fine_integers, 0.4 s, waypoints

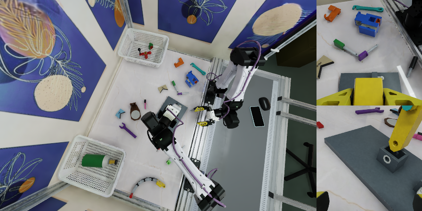R 89 -54 112, 85 43 -30, 49 -85 19, 69. L 256 -29 224, -23 -83 -50, -96 27 0, 22. Camera 293 115 847, 8 -22 -97, -95 -31 -1
8875,-5445,11157,-22784,-7882,-17635,6946,25607,-2935,22449,13290,-17438,7639,2200

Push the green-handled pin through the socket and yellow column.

8874,-5443,11159,-22784,-7882,-17634,7046,25557,-2843,21942,13361,-17399,7714,0
